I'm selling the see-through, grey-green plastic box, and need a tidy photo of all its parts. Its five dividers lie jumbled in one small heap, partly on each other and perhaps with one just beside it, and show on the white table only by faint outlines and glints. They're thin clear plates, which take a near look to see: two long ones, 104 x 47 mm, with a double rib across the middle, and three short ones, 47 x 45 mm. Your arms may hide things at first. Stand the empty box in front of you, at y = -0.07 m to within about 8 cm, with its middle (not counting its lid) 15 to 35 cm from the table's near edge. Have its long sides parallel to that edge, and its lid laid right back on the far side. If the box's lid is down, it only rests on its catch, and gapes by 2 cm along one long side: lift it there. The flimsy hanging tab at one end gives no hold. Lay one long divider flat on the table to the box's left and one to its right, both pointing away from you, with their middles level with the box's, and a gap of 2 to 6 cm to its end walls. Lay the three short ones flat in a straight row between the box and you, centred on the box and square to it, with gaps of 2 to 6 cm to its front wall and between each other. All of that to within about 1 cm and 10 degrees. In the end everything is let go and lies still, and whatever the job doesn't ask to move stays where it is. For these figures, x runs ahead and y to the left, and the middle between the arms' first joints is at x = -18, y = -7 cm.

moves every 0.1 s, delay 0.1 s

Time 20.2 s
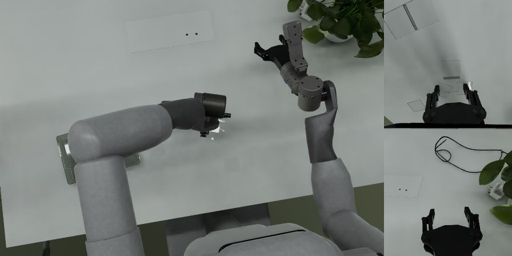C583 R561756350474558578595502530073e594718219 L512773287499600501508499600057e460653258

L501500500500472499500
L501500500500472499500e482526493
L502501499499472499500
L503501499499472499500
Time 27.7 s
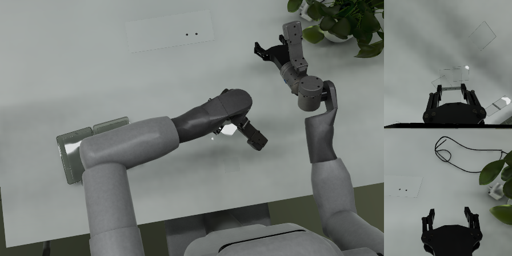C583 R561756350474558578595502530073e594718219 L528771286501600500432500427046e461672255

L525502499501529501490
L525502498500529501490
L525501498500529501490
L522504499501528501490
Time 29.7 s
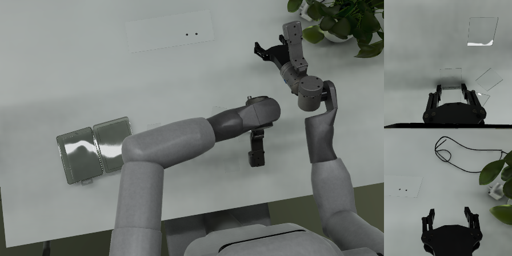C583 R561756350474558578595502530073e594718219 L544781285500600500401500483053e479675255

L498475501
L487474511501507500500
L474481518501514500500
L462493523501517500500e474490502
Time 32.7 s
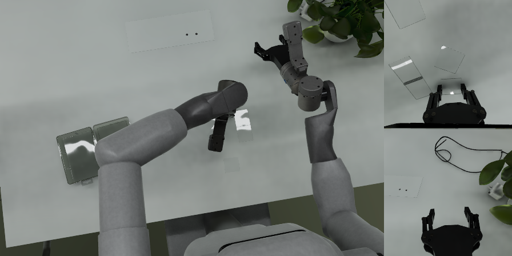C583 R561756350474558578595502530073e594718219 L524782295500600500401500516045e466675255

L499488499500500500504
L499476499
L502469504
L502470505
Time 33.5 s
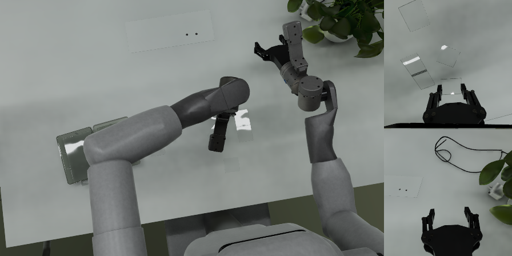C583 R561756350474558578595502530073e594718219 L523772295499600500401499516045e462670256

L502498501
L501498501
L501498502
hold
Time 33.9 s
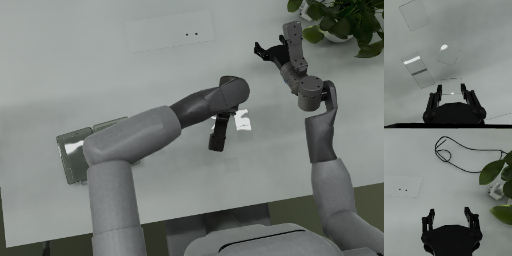C583 R561756350474558578595502530073e594718219 L523772295500600500401500516045e462670256

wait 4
L496500486500511500500
L493501473500522500500
L490501463499527500500
L489500461499529500500
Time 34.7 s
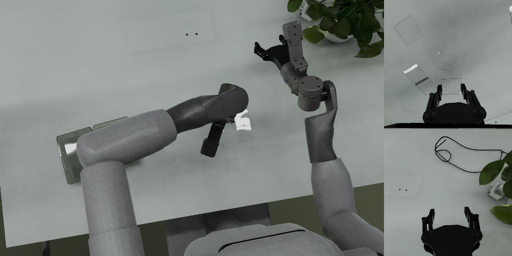C583 R561756350474558578595502530073e594718219 L522771287500600500409500541045e457668255

L489500460499529500500
L489501460499529500500
L489501459500529500500
L489501458499529500500
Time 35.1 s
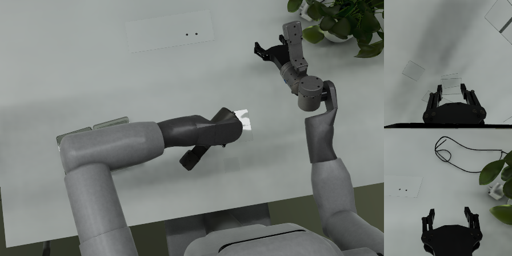C583 R561756350474558578595502530073e594718219 L518772272500600501434499575045e450666253

L490501458499529500500
L489500459499528501500
L489503460499528501500e502478505
L490505464499528500500e509474508
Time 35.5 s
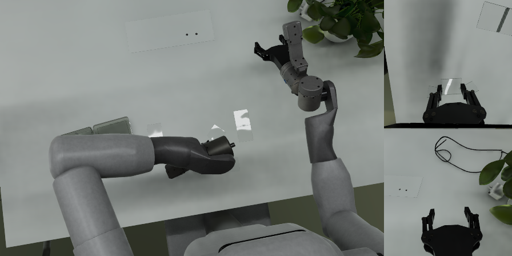C583 R561756350474558578595502530073e594718219 L515772258501600501465499594045e446665252

L491515479499516501500
L494525489499504501500
L497523495
L498517495
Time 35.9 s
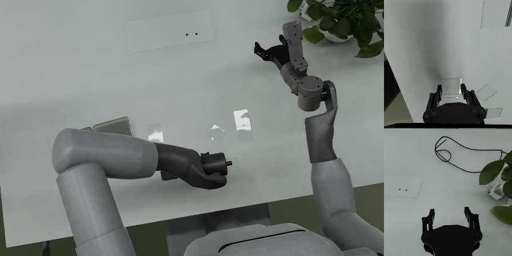C583 R561756350474558578595502530073e594718219 L513779251500600501484499599045e449662254

L500509498
L499504498
L499501498
L499501498
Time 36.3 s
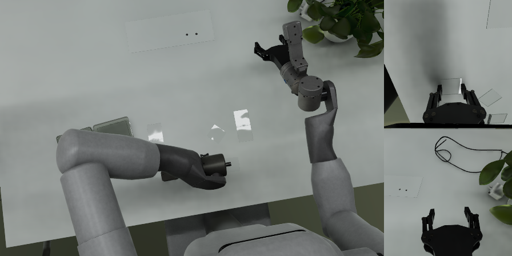C583 R561756350474558578595502530073e594718219 L513781251500600500484500599045e450664254

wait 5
L500500500500500500514
L500499500500500500514
L500486501500500500510
L501474502
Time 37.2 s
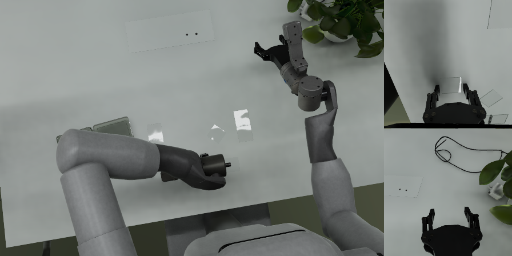C583 R561756350474558578595502530073e594718219 L512781250500600500484500599057e450663254

L505474514501493500500
L507481521501485500500
L510491530502479500500e506494503
L511498533501476500500e511497505
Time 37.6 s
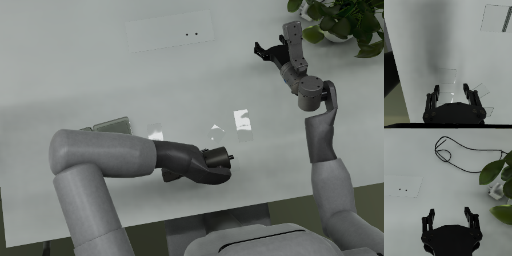C583 R561756350474558578595502530073e594718219 L515773255500600498465502593058e449660254

L510500537502476500500
L512501537502475500500
L513501534501475500500
L513501535501475500500
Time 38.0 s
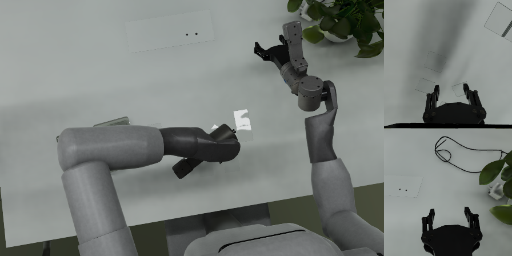C583 R561756350474558578595502530073e594718219 L518773267499600499437500578058e452661255

L511501531501478500500
L510501526501481500500
L506500515501490500500
L503500506
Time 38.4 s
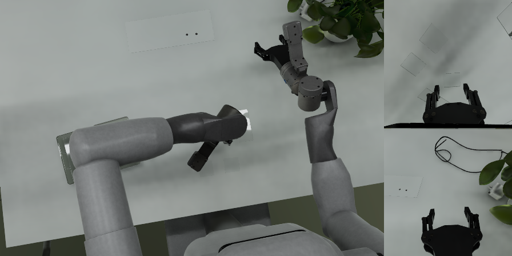C583 R561756350474558578595502530073e594718219 L522774278499600500417500555058e457664256

hold
hold
L501499502
L501499502
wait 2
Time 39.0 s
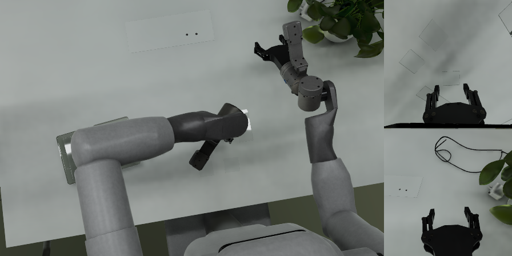C583 R561756350474558578595502530073e594718219 L522774278499600500417499556058e458665256

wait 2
L499508500
L499517500
L498521498499501500500
L498520497
L498513498e499514496
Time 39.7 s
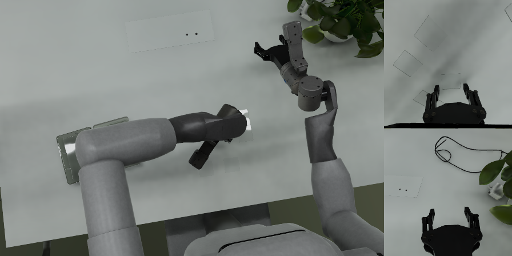C583 R561756350474558578595502530073e594718219 L522780279500600501418499557058e459668255

L499508497e497512496
L500504498
L500503499
L499502500
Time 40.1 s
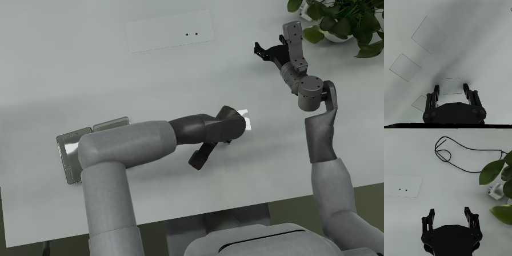C583 R561756350474558578595502530073e594718219 L521782279499600500418499557058e459671254

hold
hold
hold
L500501499500500499481
L500500499500500500481
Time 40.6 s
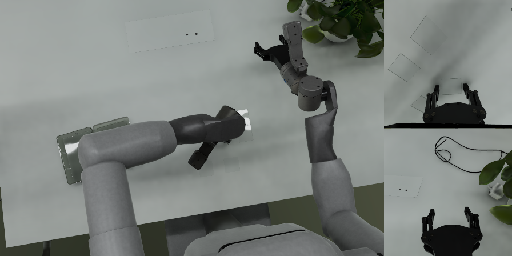C583 R561756350474558578595502530073e594718219 L522782279500600500418500557052e459671254

L499500499500500500487
L500500500500500500493
L500500500500500500493
L500500500500500500493
L500488500
L500475500
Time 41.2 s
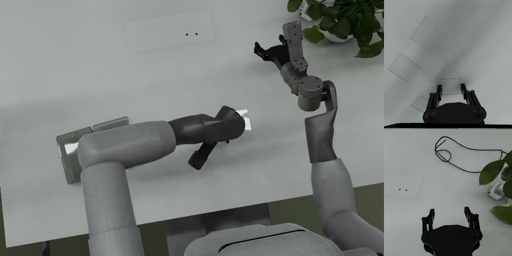C583 R561756350474558578595502530073e594718219 L521781278500600500417500556046e458670254

L500470503
L500472503e490490500
L500484502e493497499
L502494502
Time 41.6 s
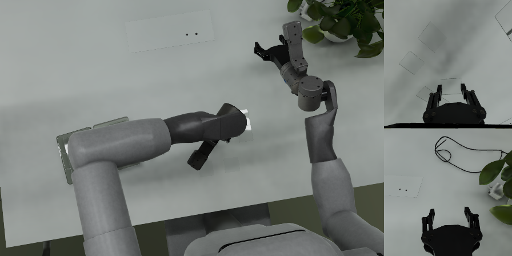C583 R561756350474558578595502530073e594718219 L521772278500600500418500557046e455666255

L501498501
hold
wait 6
L489501488500509500490
L477501476500517500490
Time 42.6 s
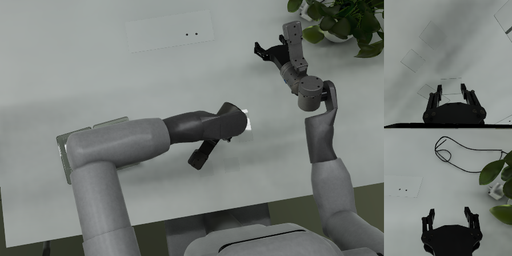C583 R561756350474558578595502530073e594718219 L520771278500600501421499561046e451666254

L465502463499524500504
L461502458499528500500
L459502454498529501500
L459501453498529501500e472477487
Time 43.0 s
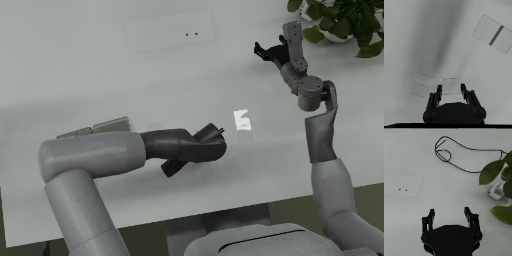C583 R561756350474558578595502530073e594718219 L506772263500600501450499587045e440661249

L460503455499529501500e477473489
L459504458499529501500
L474516471498516501500
L487526486499504501500
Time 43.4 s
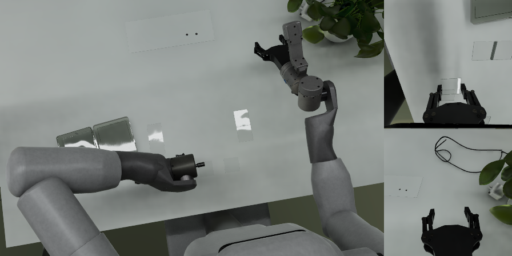C583 R561756350474558578595502530073e594718219 L492774248500600500483500599046e432656245

L496524496e499522496
L498518496499500500490e496520494
L500509497
L500504498499499500504
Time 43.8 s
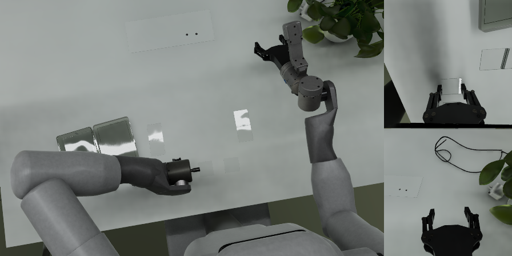C583 R561756350474558578595502530073e594718219 L492781247500600500484500599046e432660244

hold
hold
hold
hold
L500500499500500500514
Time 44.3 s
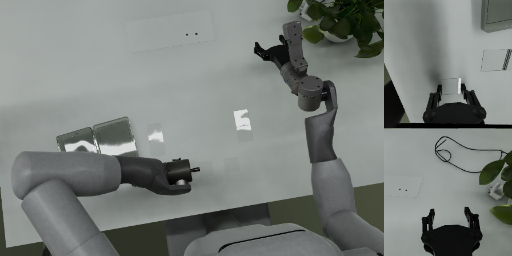C583 R561756350474558578595502530073e594718219 L491781247500600500483500599046e431661244

L500500499500500500514
L500485500500500500511
L499470500
L487463509501500499500
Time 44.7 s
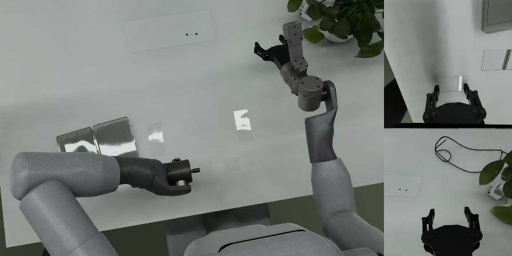C583 R561756350474558578595502530073e594718219 L491776246500600499483500599059e428657241

L475465515501499497500
L458471522502497497500e465467465
L449475525502497497500e464472456
L444482526502496497500
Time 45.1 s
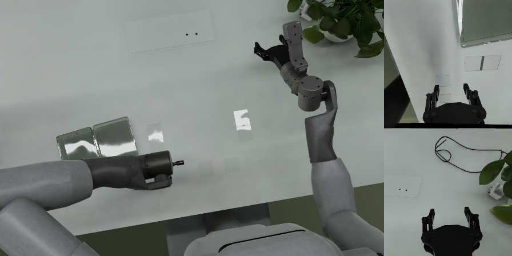C583 R561756350474558578595502530073e594718219 L478764253505600500482501598059e419646231

L443485528502495497500
L441491528502495497500e479494460
L440495529502496497500e481504463
L442499527502495496500
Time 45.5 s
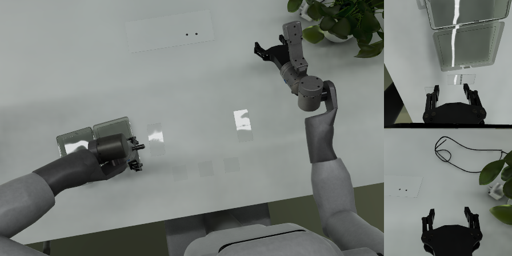C583 R561756350474558578595502530073e594718219 L455760263510599502478500598059e410641217

L442499528502496496500
L440500527501496497500
L439500527501496497500e497511494
L442501525501496497500e498514498
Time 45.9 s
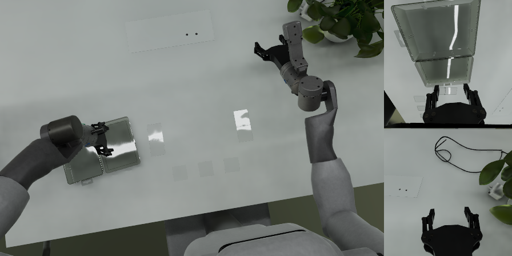C583 R561756350474558578595502530073e594718219 L433760274516599504475500597059e408643212

L446501524501496497500
L460501518501497498500
L472500512
L487501505
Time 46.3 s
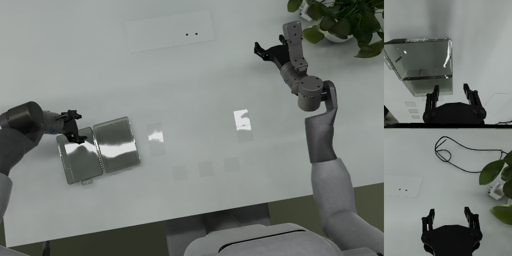C583 R561756350474558578595502530073e594718219 L417760281519598506471500596059e408646213

L496500502
hold
hold
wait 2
L501513500500500499477
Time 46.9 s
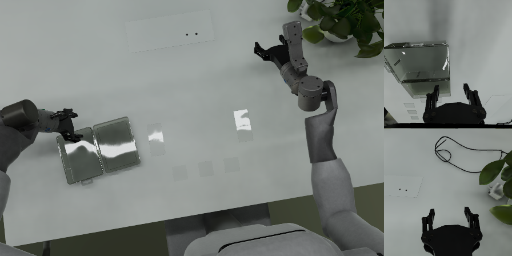C583 R561756350474558578595502530073e594718219 L415760282519598506471500596059e409648215

L501526499500499499477
L500532497499499500485
L500531497
L500527499
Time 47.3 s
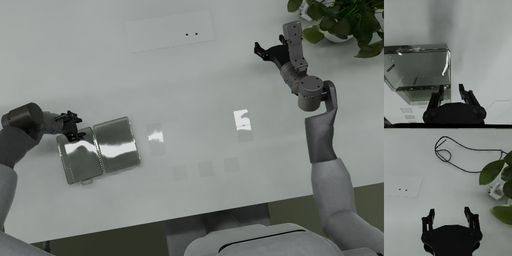C583 R561756350474558578595502530073e594718219 L416771282520598507470500595037e410652219

L500525499
L500515500
L500506499
hold
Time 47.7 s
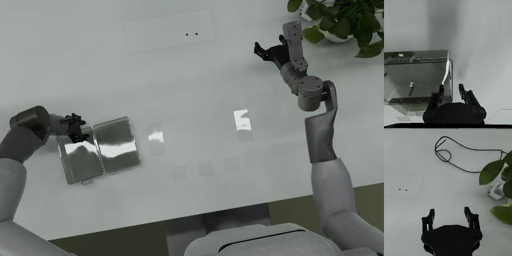C583 R561756350474558578595502530073e594718219 L416777282520598506470500595037e412656222

hold
hold
L500500501501500500463
L500500500500500500463
L500500499500500500476
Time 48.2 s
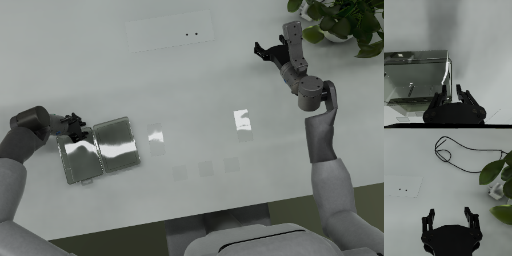C583 R561756350474558578595502530073e594718219 L416777282520598506470500595014e412656222

hold
hold
L500501500
L500493500
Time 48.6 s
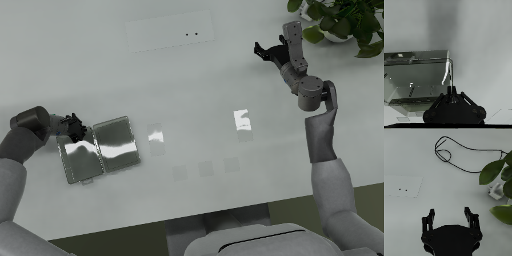C583 R561756350474558578595502530073e594718219 L416777282520598507470500595001e412655221

L500486500
L500488501
L500495501
L499500499
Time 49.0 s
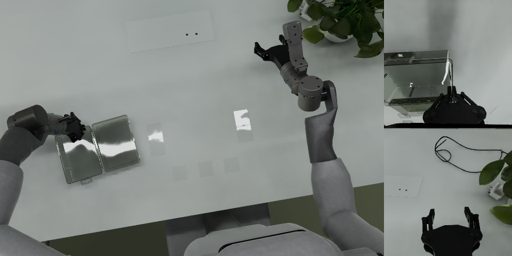C583 R561756350474558578595502530073e594718219 L416773282520598507470500595001e411653220

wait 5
L512491500499492501499
L523482501498484502499
L536480504499480501499
L539483505500479501499
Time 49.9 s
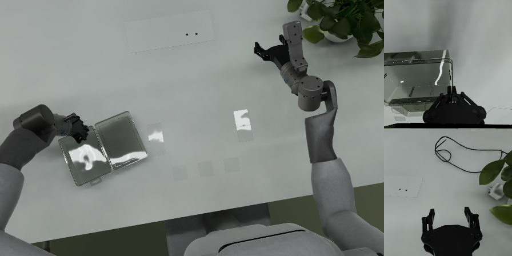C583 R561756350474558578595502530073e594718219 L422769282515599508450501587001e409651217

L543490503500479500499e496505490
L543494503500479500499e498511494
L545499501500479500499
L545500501500479500499
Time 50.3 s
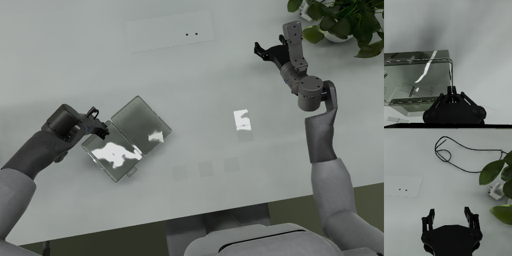C583 R561756350474558578595502530073e594718219 L436766283511599512427500569001e408652215

L546500500500480500499
L546500500500480500499
L545500500501480500499
L545500500501480500499
